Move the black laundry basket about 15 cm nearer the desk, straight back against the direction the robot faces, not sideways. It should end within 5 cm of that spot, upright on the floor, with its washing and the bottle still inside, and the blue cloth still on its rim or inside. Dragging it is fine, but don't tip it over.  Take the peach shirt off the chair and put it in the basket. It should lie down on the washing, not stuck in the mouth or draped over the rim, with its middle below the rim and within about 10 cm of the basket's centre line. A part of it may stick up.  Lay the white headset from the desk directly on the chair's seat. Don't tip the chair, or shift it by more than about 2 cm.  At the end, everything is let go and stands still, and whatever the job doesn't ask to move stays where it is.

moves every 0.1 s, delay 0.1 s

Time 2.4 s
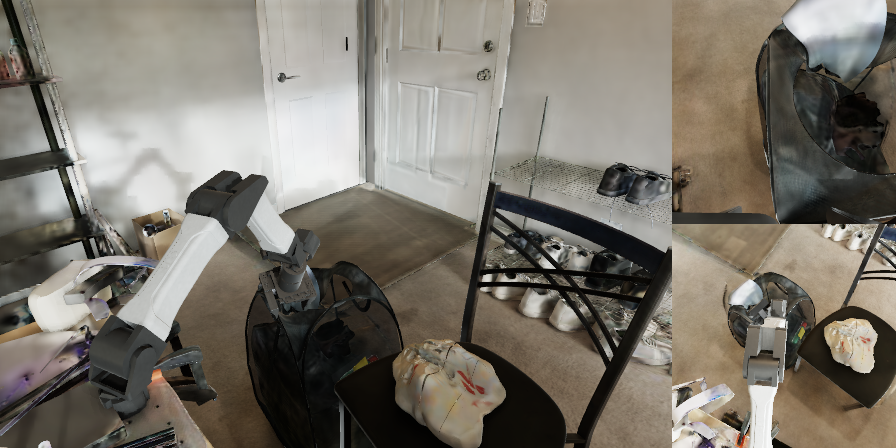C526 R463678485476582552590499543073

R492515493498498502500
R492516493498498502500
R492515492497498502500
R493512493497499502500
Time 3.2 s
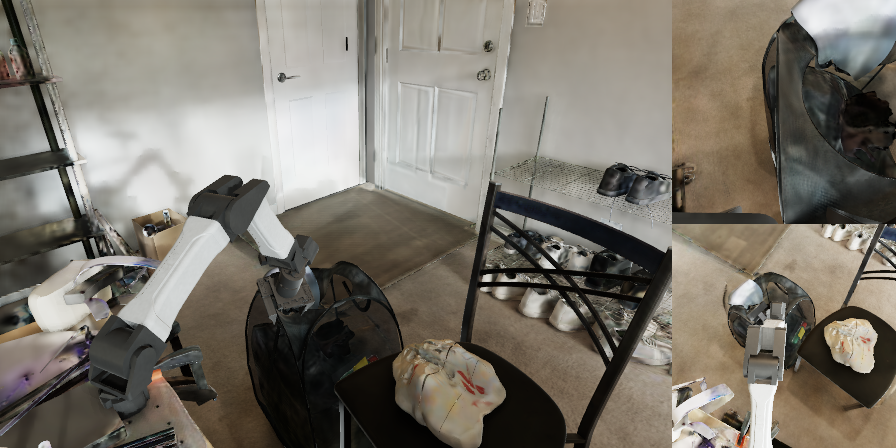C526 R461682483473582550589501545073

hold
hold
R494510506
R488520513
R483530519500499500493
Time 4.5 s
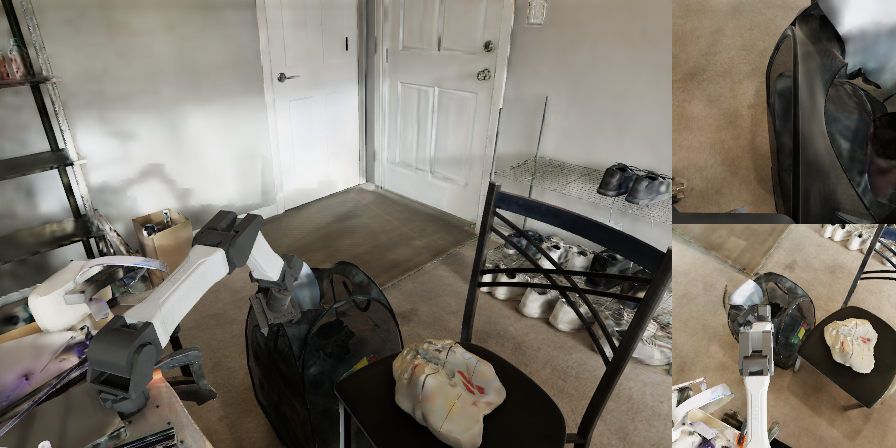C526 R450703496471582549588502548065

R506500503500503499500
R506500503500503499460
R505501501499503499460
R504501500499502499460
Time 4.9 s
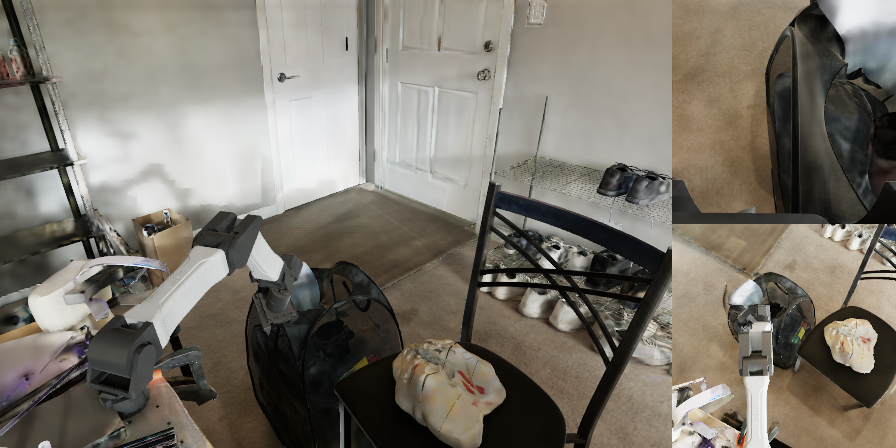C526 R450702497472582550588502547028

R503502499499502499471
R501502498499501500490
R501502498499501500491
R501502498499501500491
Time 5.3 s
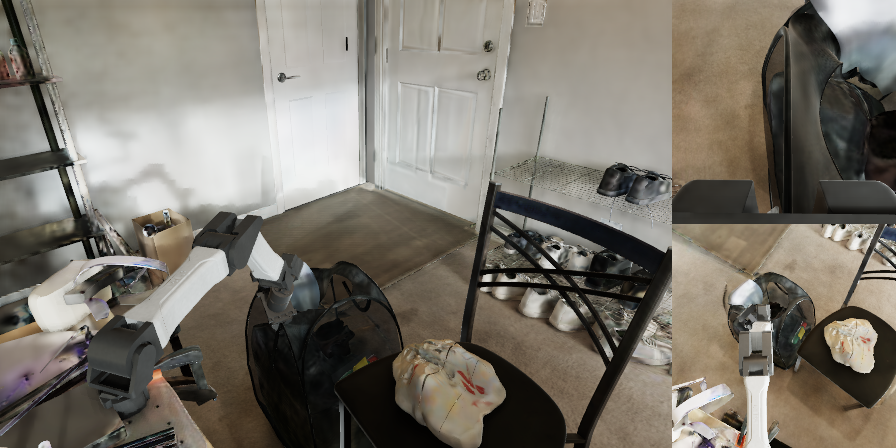C526 R451702497473582550589501546009

R491498490
R482493482
R473492473
R465490466496501501491
R463490464495501501491
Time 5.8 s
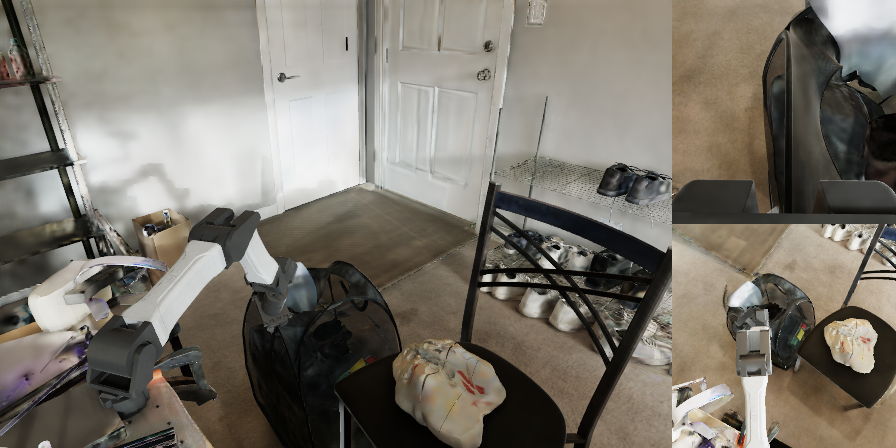C526 R445702492473580553588498547008

R463489465495502501492
R464488467496502501494
R464486469497501502494
R462485469498501503495
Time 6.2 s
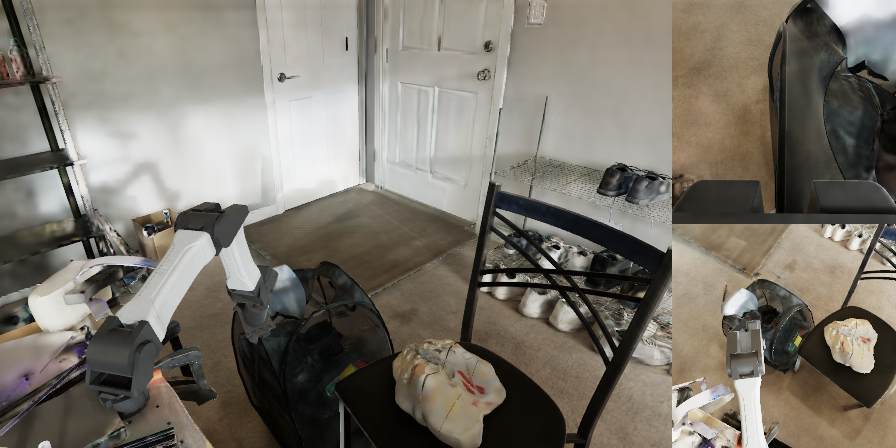C526 R437703482476582552589497546005

R459484470498500504495
R456484471498500504495
R455484472498499505495
R464481480498499506495
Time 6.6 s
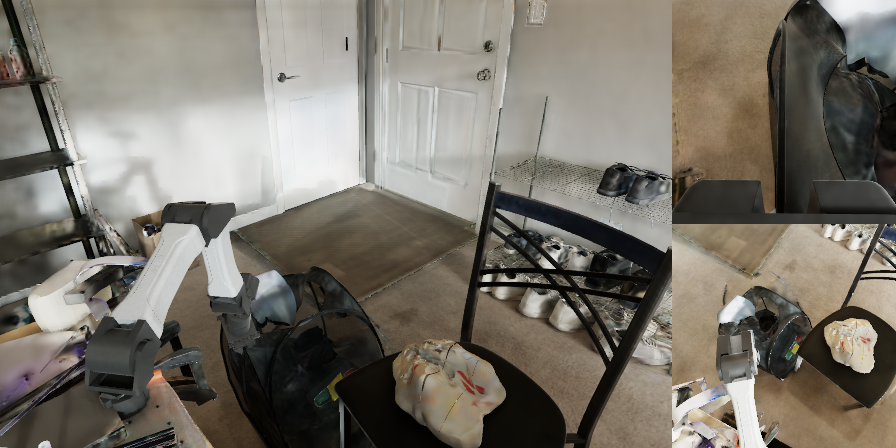C526 R428703473479583551589495545005

R474477488499499506495
R481475496500499507495
R484474499500499506495
R486475502501499505495
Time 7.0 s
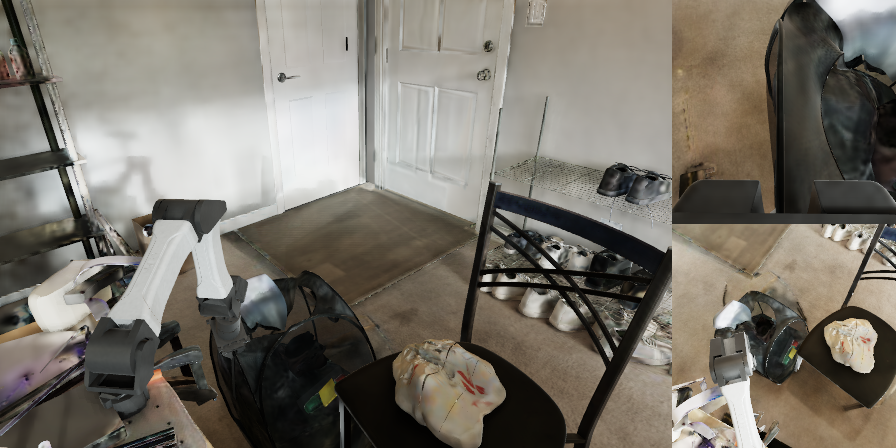C526 R425702470478584549589497545006

R486477502501499505494
R486479502502499505494
R486480502502499505493
R487480502502498505538
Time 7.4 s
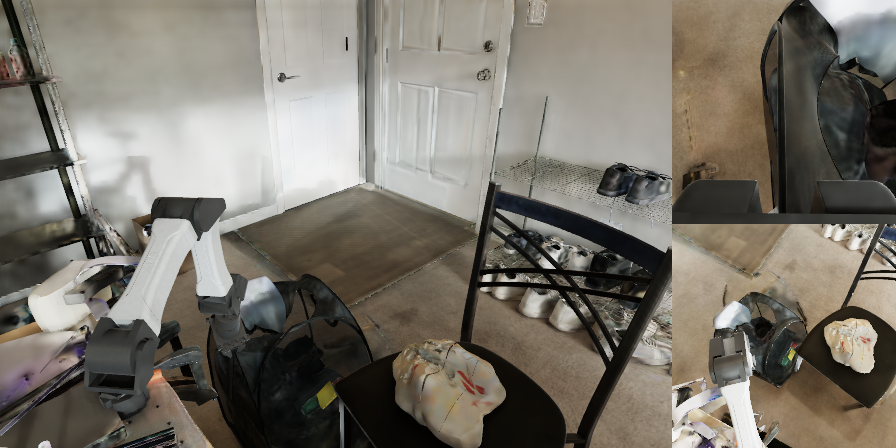C526 R425701470478584549590498544007

R487480502502498504538
R488482504502498504531
R487492500500497504508
R489500496499497503500
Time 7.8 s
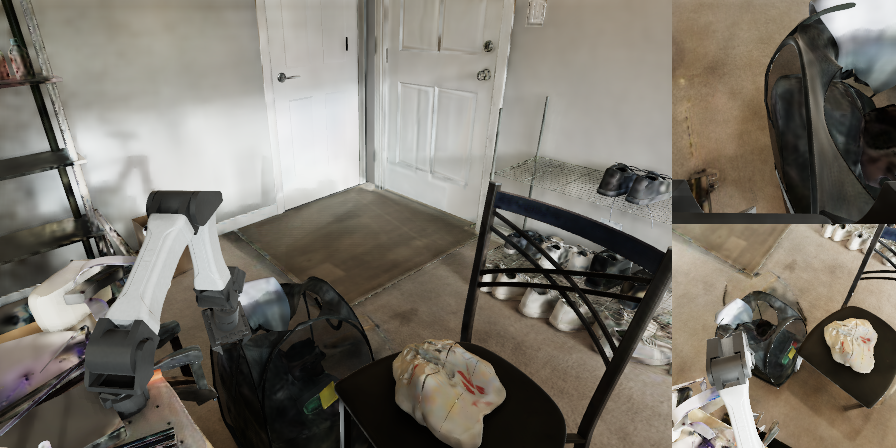C526 R424695471478583552590497543047

R490501496499497503500
R490501496499497503500
R491501497499497503500
R492501498499497503500
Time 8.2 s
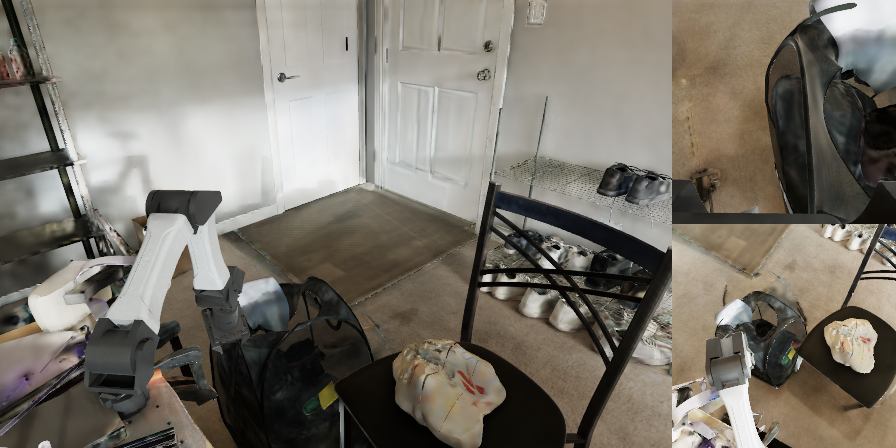C526 R424695471477583551590498543045

R497490492500498503513
R502479487500498502513
R509469487501499500512
R517465490
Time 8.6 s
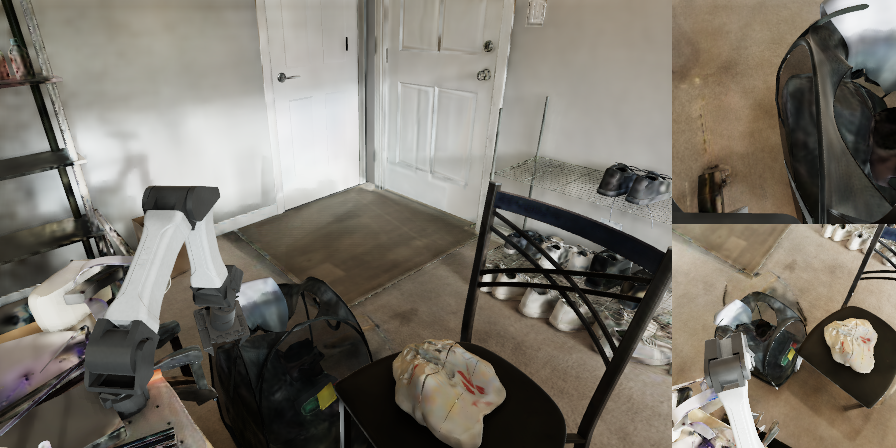C526 R421691466473583549589502546062

R522463495502501499507
R530462501503502496500
R541460511506504492500
R548458515507504490500
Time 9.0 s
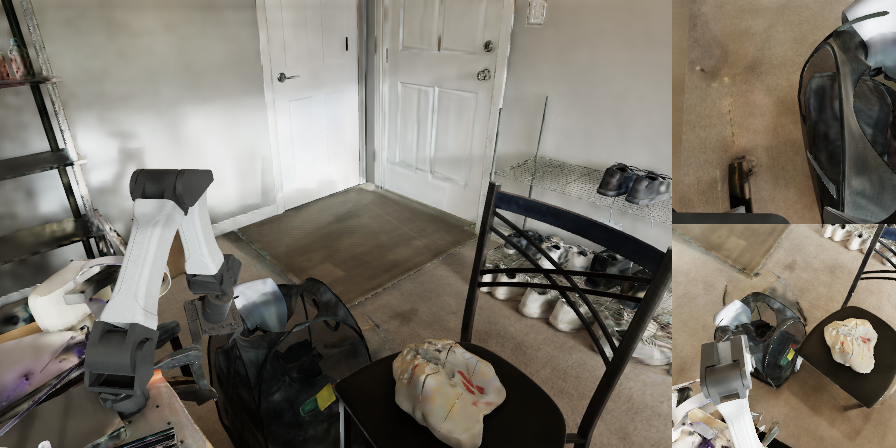C526 R419679460464582544587512548067

R549459515507504489506
R549461512507504488506
R544474512506504488500
R539486512506504488500
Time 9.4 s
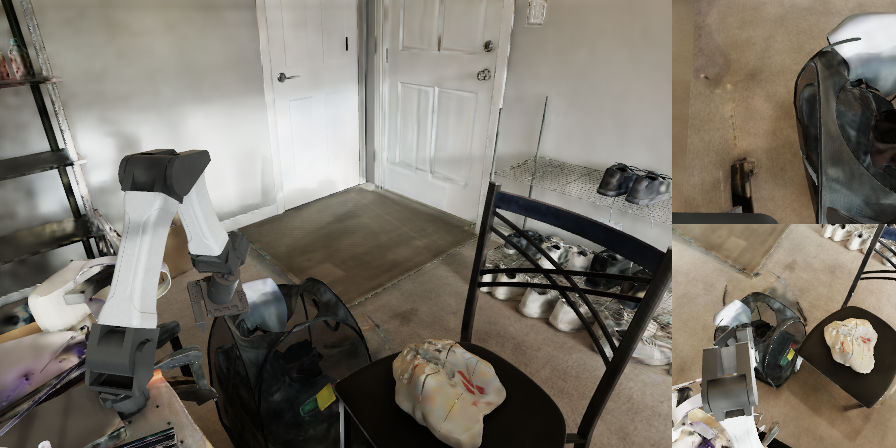C526 R424667461464581546587511548073

R535497510504504488500
R534499509503504488500
R534499509503505488500
R534499510504505488500
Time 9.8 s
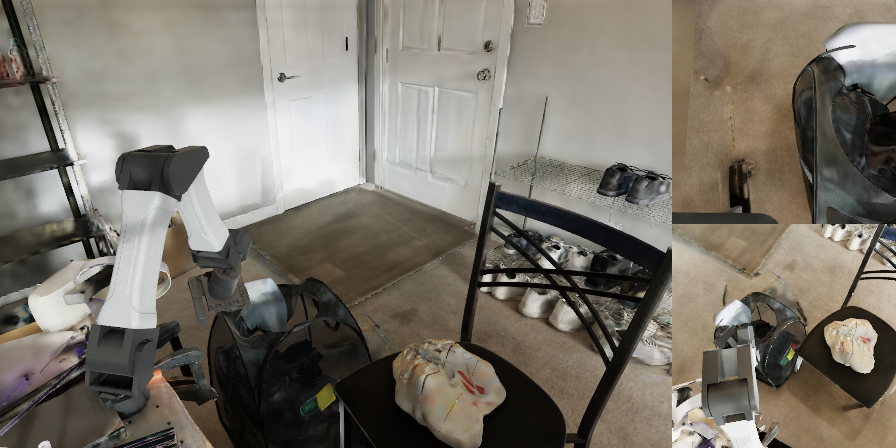C526 R424666461463581546586511549073

R532499510503505489500
R525499508502504490500
R517498507502503492500
R511498508502502495500
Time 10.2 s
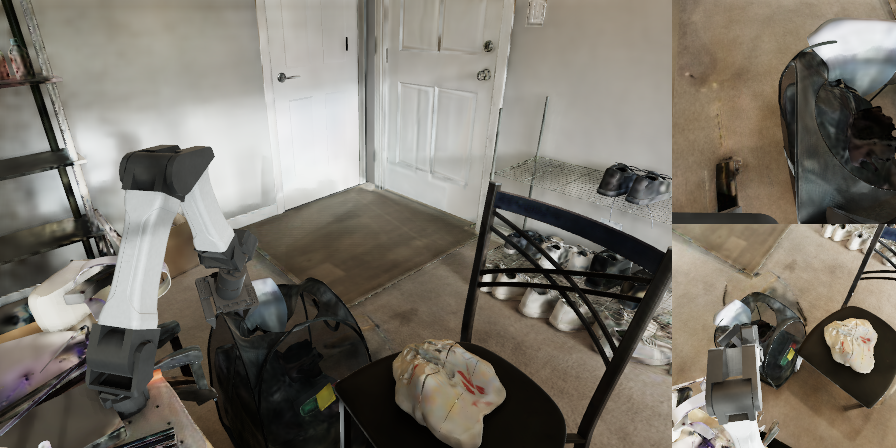C526 R430667462470582548588504547073

R507497507501502497500
R504497505
R502499502
hold
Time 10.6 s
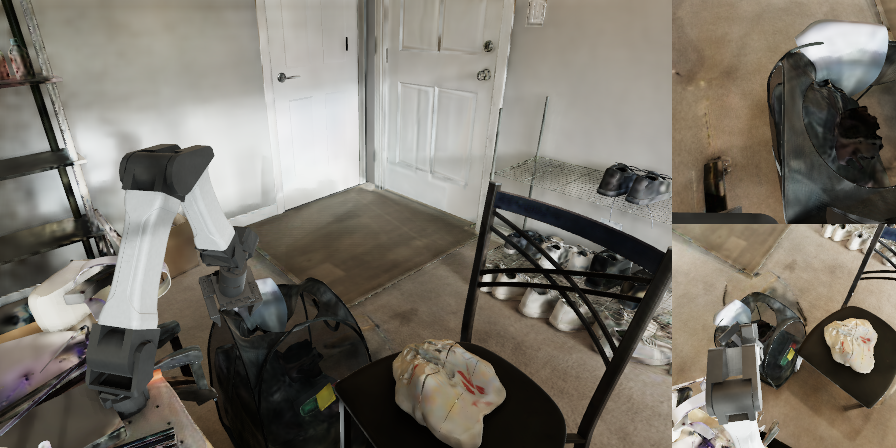C526 R432666464474583550589500546073

hold
hold
hold
hold
R505500501500503501500
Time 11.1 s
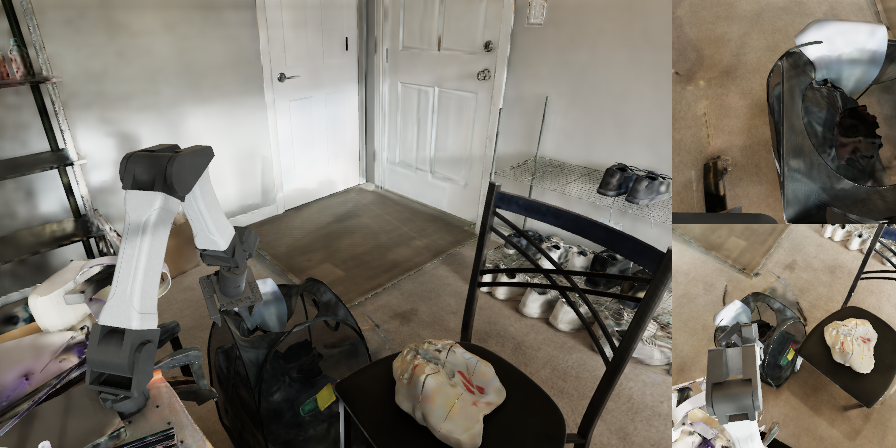C526 R433666463474583550589500545073

R525500504500511502500
R554499506500523503500
R584501504500536504500
R608505493499547505500
R622512477497555508500
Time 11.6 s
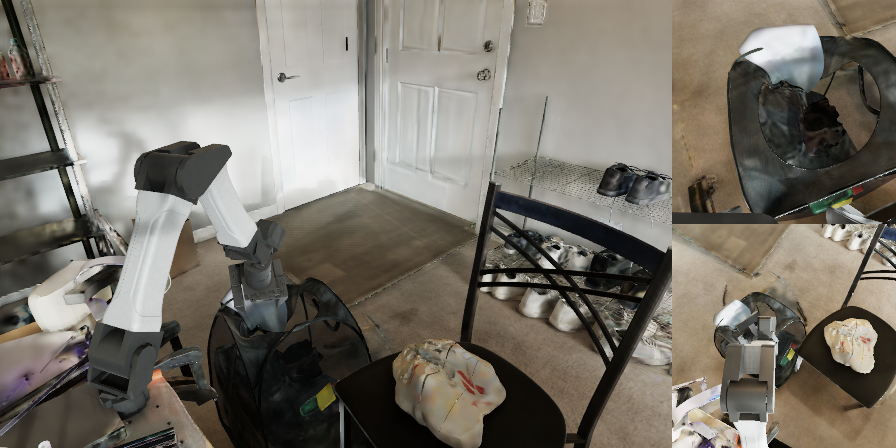C526 R459661468491579561599500514073

R630517459498561510500
R631517444500563511500
R623516431503562511500
R608515424504557510500
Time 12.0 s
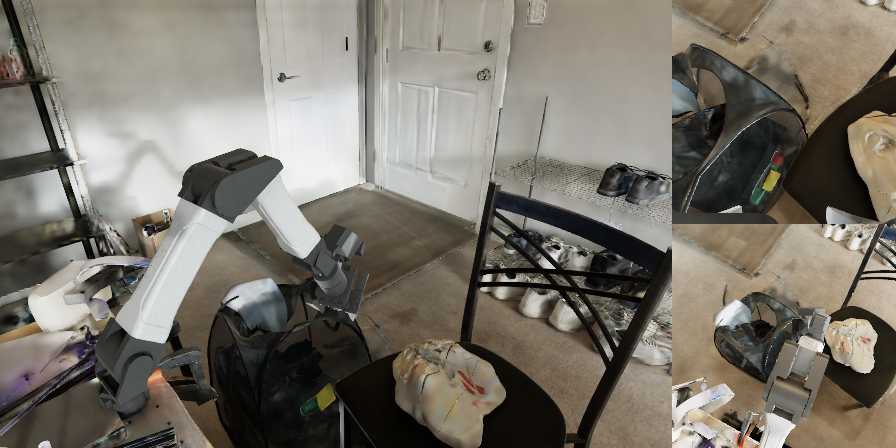C526 R507660452528577557586507449073

R587516426505550509500
R562517437505540508500
R534520458503527508500
R509521481501514507500
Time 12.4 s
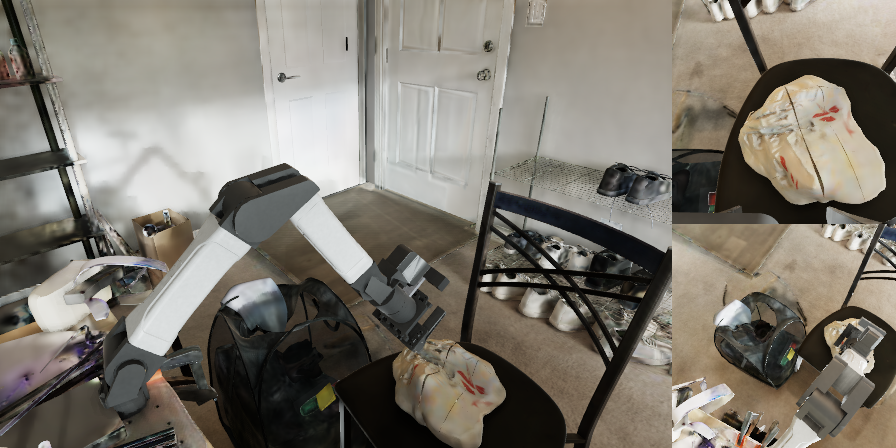C526 R536658428551575543551514415073

R495522498500505506500
R489522503499501505500
R489522502499500505500
R489522502499500505500
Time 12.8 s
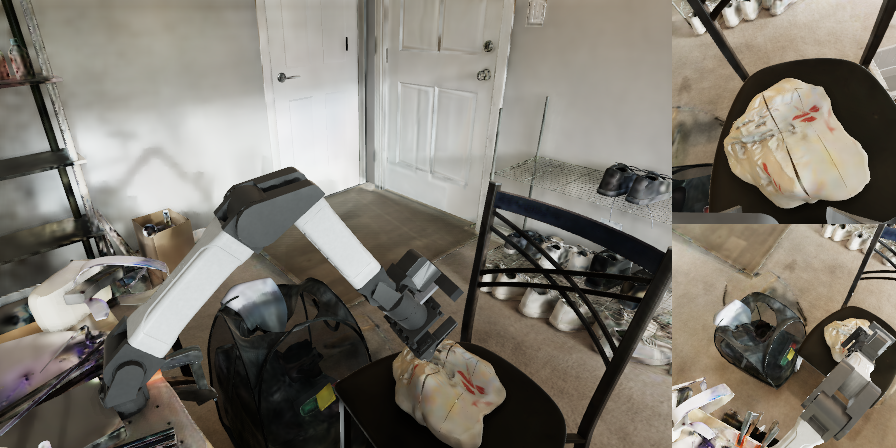C526 R537659427552575541546516413073

R489522502498500504500
R490519502498499504500
R494511502
R499503501
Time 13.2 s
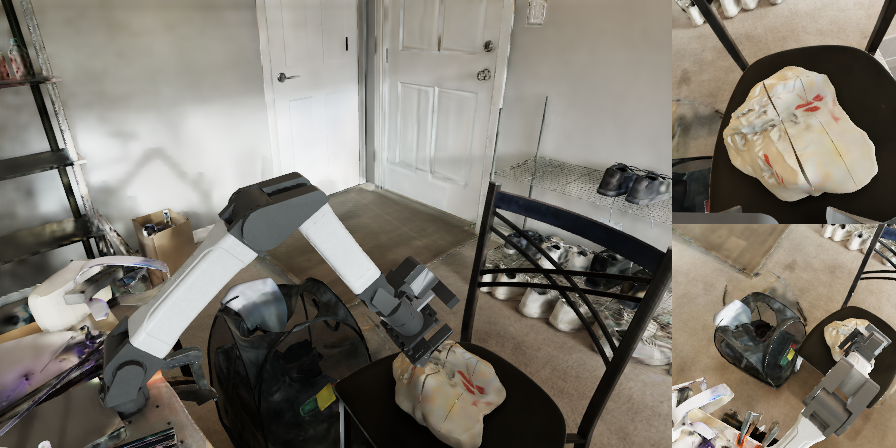C526 R534664428548578541546517413073

R502499500
R502498500
hold
hold
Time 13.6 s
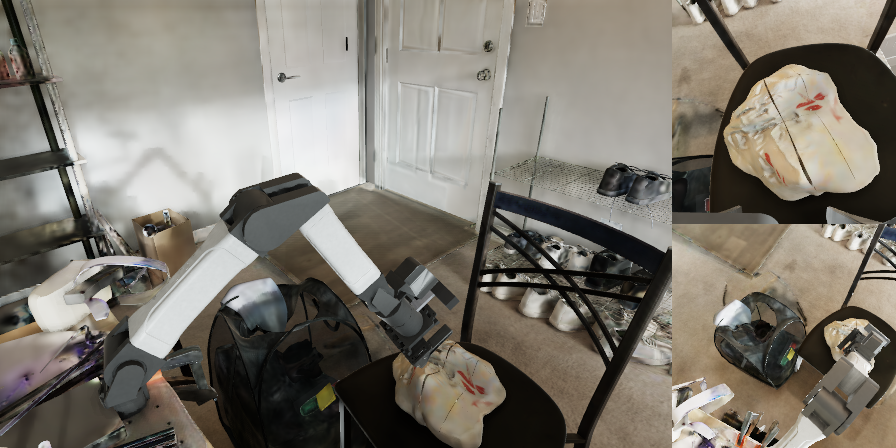C526 R535664428548578541546517413073

hold
R506512504
R511525509
R513536511
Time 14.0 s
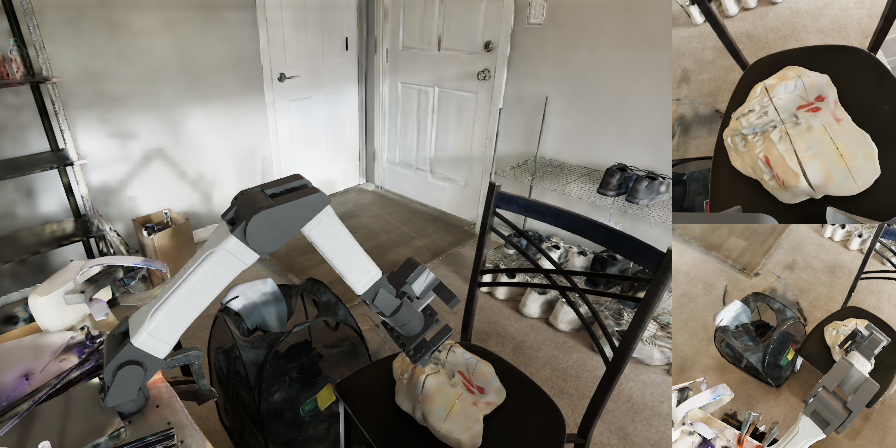C526 R537666429549577541547517413073

R510541512500501500500
R510539512
R510535512
R510529510
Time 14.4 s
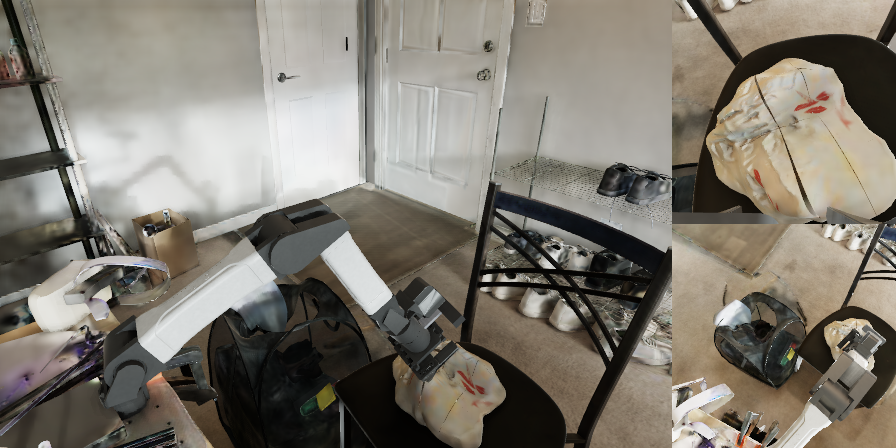C526 R540681433548578541546517413073

R509526509
R506515506
R504508504
R501508502
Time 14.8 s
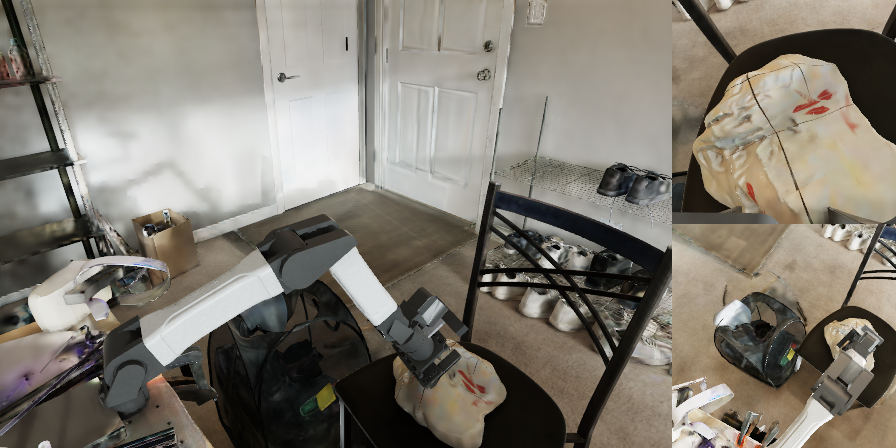C526 R543685434549578540545517412073

R500508502
R499507502500499500460
R499508502500499500460
R498507503501498500460
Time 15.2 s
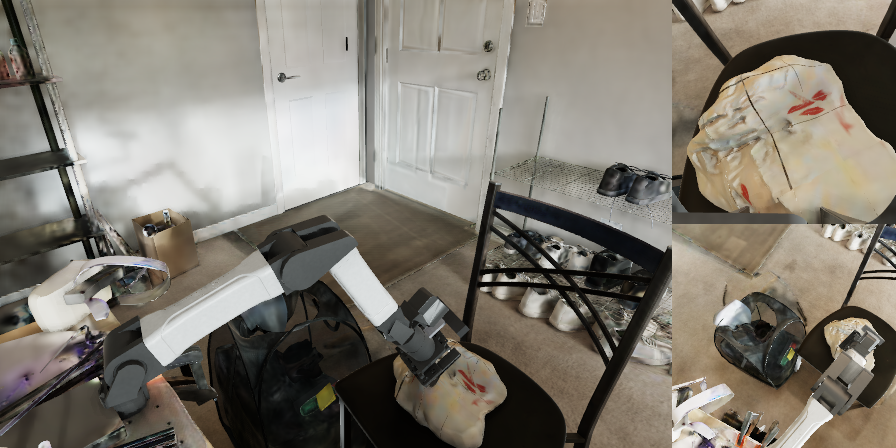C526 R544686433550578538544515411038

R496504506502497501462
R494503505501497501477
R495501504501498501478
R495501504501498501478
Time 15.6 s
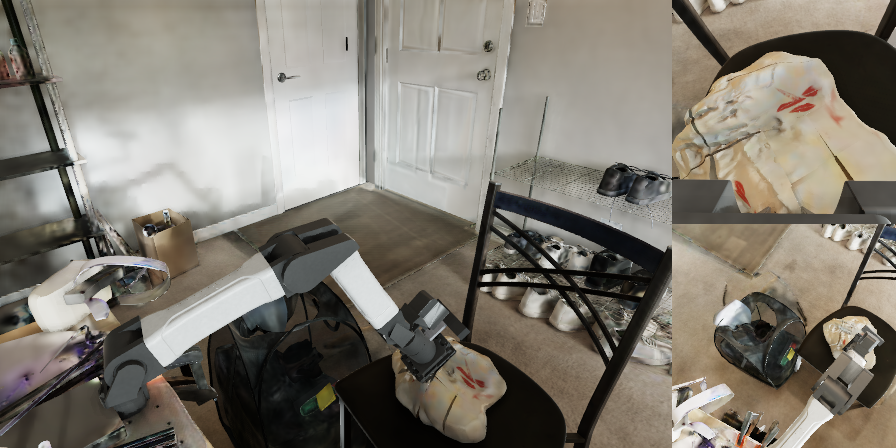C526 R544687434550577539544516412022

R495501504500498501478
R495491503
R495481502
R494467501
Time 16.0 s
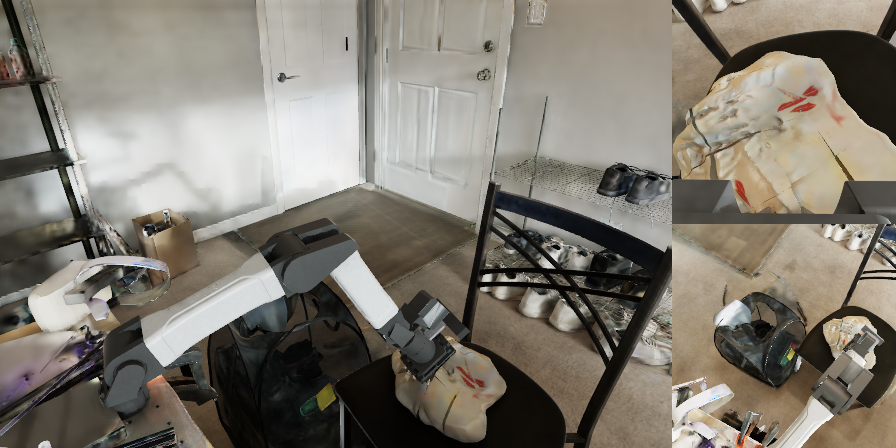C526 R544687434550577539545515412022

R494454500
R497441500
R505433500502500496490
R510427499501501494490
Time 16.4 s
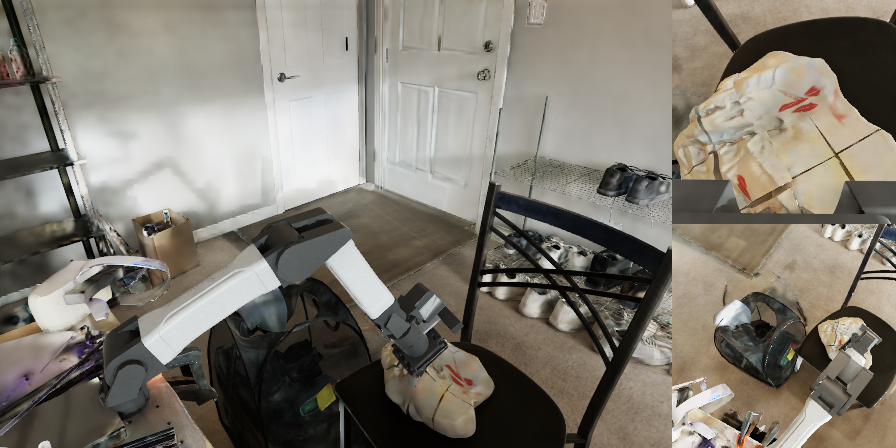C526 R537681434543581540547518413022

R511425497501502492490
R510425498500501492490
R507426497499501492490
R505428497499500491490
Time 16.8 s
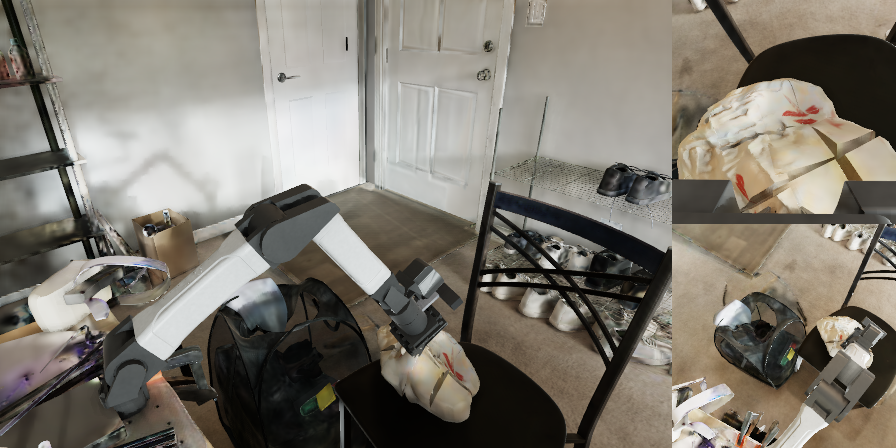C526 R536666435543581541549518414022

R503429497499500490490
R502429496498500490490
R502430495497500490490
R502430494497500490490
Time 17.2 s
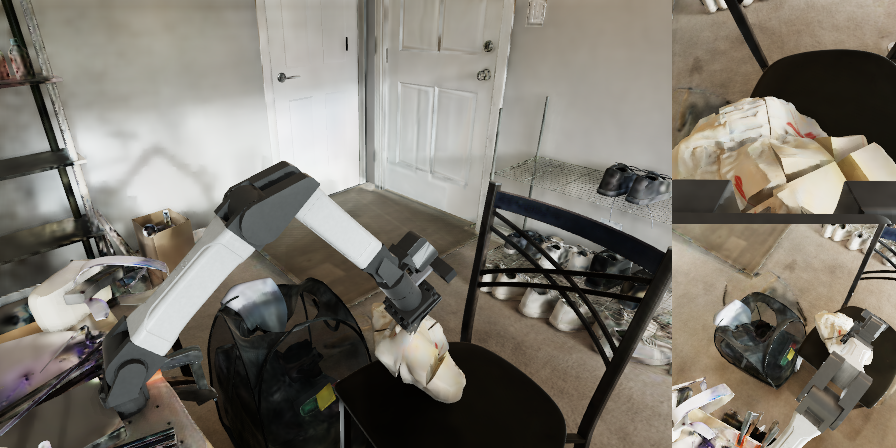C526 R533653438542580542554516417022

R502430493497501489490
R501431492497501489490
R501431491496501489490
R500431492496501489490
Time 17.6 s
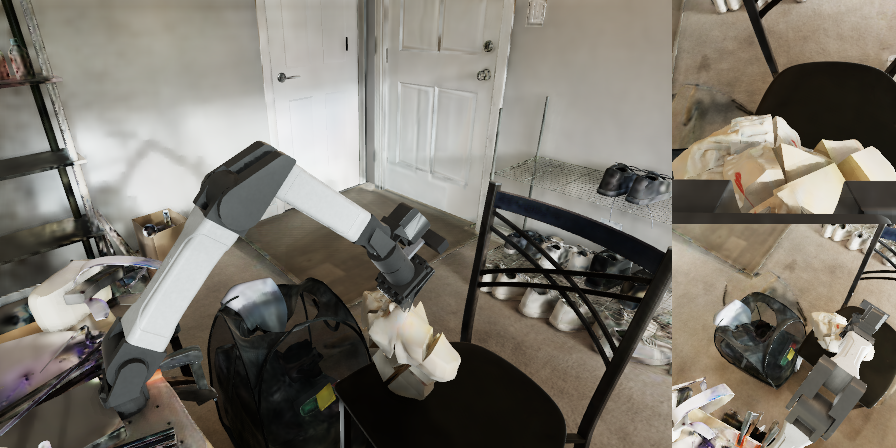C526 R529640439542580542558512420022

R501430492497501488490
R503427493498501487490
R505423494498501486490
R506421494498501486490
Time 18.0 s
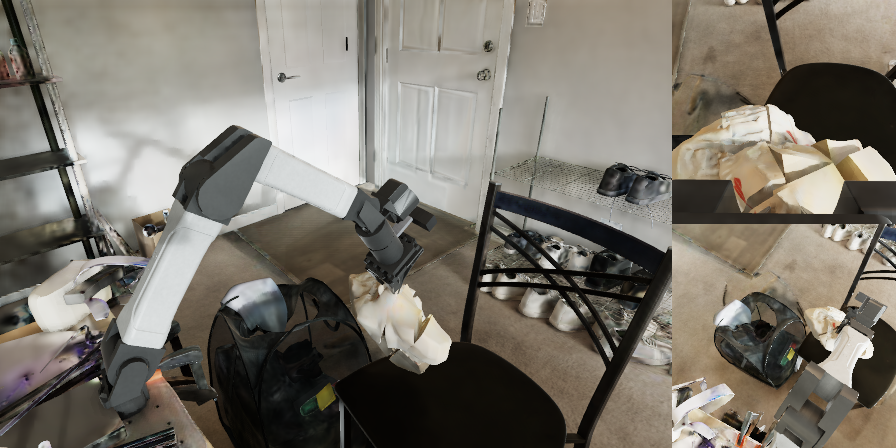C526 R523630440539582541563509423022

R508418496499501485490
R512430495501503485490
R515442494502504486490
R515455490501505488490
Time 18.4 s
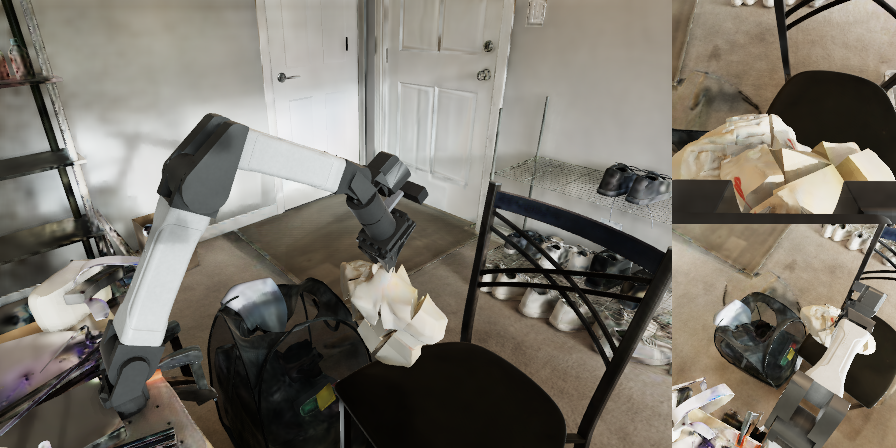C526 R522619442541581542566506425022

R514462489501505489490
R514463489501505490490
R513463489501506490490
R512465490501505491490
